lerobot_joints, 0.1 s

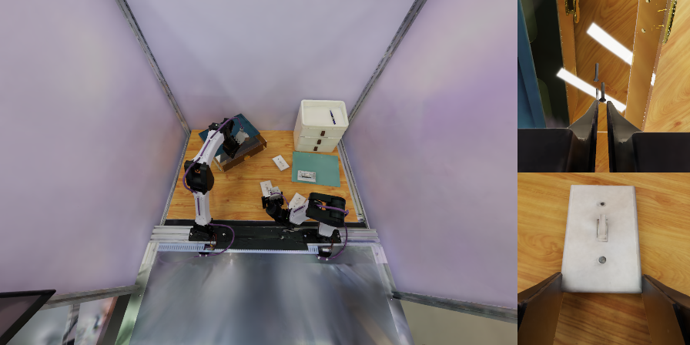R joints 73 100 24 45 52 25, 218 -31 27, 91 27 -32, 29 -96 1, 69. L joints -13 121 118 -73 13 37, 424 192 151, 19 -27 -94, -79 -62 1, 5. Camera -158 25 954, 50 1 -86, 2 -100 0
{"right_j1.pos": 72.6, "right_j2.pos": 100.4, "right_j3.pos": 23.6, "right_j4.pos": 44.9, "right_j5.pos": 52.0, "right_j6.pos": 25.5, "right_grip.pos": 81, "left_j1.pos": -13.0, "left_j2.pos": 120.6, "left_j3.pos": 118.5, "left_j4.pos": -72.6, "left_j5.pos": 12.6, "left_j6.pos": 37.3, "left_grip.pos": 6}

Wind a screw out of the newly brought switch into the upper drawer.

{"right_j1.pos": 72.6, "right_j2.pos": 100.4, "right_j3.pos": 23.6, "right_j4.pos": 44.9, "right_j5.pos": 52.0, "right_j6.pos": 25.5, "right_grip.pos": 66, "left_j1.pos": -12.4, "left_j2.pos": 119.8, "left_j3.pos": 113.9, "left_j4.pos": -66.5, "left_j5.pos": 15.5, "left_j6.pos": 38.7, "left_grip.pos": 0}
